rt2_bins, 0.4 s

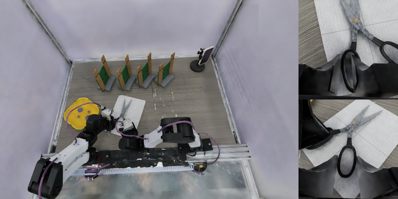R 159 94 40, 89 34 -31, 36 -93 1, 38. L 214 179 23, 65 -51 -56, -58 -81 6, 21. Camera -154 -35 977, 46 -3 -89, -11 -99 -2

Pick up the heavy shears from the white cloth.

0 127 129 128 129 129 129 255 130 131 129 128 129 130 195
